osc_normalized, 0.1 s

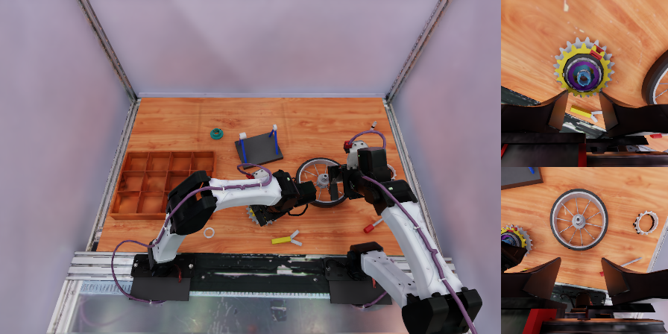R 216 -264 150, 61 12 -78, 19 -98 0, 87. L 165 -34 49, 34 23 -91, 53 -85 -1, 68. Camera -181 8 936, 51 3 -86, 2 -100 -2

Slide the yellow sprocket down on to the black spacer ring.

[0.000, 0.000, 0.000, 0.000, 0.000, 0.000, -1.00, 0.002, 0.000, -0.002, 0.000, 0.000, 0.000, 0.40]
